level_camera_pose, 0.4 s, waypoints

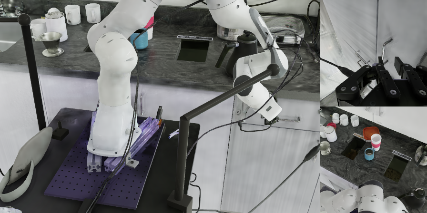R 465 886 1274, 55 68 48, 15 -65 74, 30. Camera 807, 0 56 83, 100 0 0
R616722569555568548515435574030

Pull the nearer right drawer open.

R624731574557564552514430570030
